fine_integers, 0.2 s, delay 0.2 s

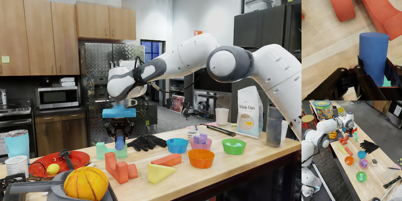R 705 199 107, 1 0 -100, 61 80 1, 34. Camera -79 663 440, 76 -63 -15, -64 -77 -2
70513,19939,10727,10005,29695,69,3417

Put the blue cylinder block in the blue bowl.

70397,19929,11566,10055,29834,-57,30
